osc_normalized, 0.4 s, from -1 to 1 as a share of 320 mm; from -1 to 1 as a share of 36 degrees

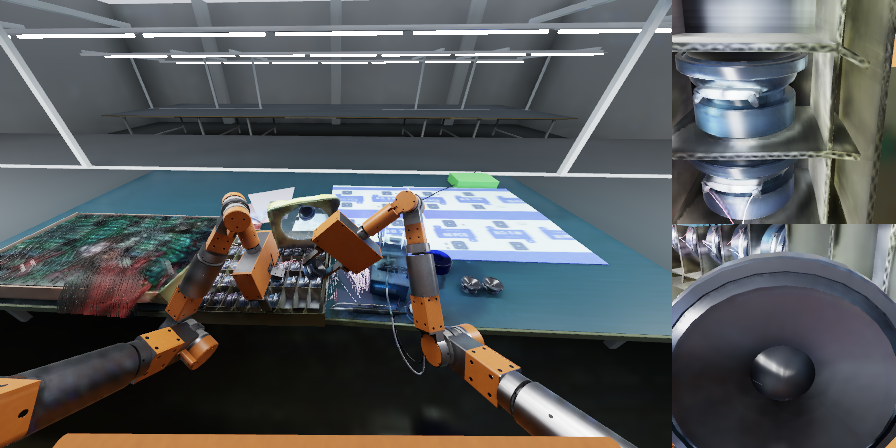R 472 55 189, 1 71 -70, -2 -70 -71, 59. L 455 187 108, 1 -10 -99, -100 3 -1, 88. Base. Camera 54 0 612, 83 0 -56, 0 -100 0

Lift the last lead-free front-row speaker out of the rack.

[0.011, -0.038, 0.009, -0.010, 0.001, -0.030, 0.59, -0.004, 0.009, -0.019, 0.097, 0.000, -0.001, -1.00, 0.000, 0.000, 0.000]
